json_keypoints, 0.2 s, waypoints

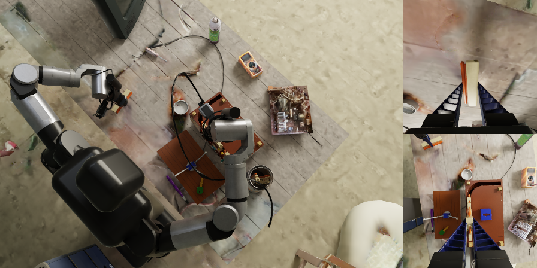R 446 -77 278, 5 38 -92, 99 -14 0, 14. L 271 366 46, 0 -1 -100, -21 98 -1, 35. Camera 210 -256 1451, 15 16 -97, 70 -71 -1
{"right": {"points": [440.1, -123.4, 388.4, 429.3, -74.9, 277.8, 463.2, -79.8, 277.7]}, "left": {"points": [270.7, 367.2, 166.0, 264.7, 393.2, 45.8, 276.4, 339.2, 46.2]}}

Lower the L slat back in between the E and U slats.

{"right": {"points": [438.8, -129.6, 384.3, 435.1, -79.3, 274.9, 454.9, -82.1, 274.8]}, "left": {"points": [270.6, 367.2, 166.0, 268.4, 376.0, 46.0, 272.7, 356.4, 46.1]}}
